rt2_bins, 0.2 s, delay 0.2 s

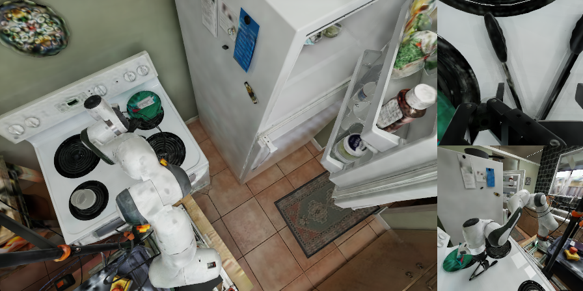R 685 -40 32, 0 2 -100, -30 95 2, 82. Camera 50 -181 1073, 28 -20 -94, -59 -81 0

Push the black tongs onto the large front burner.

0 128 128 124 128 128 128 17
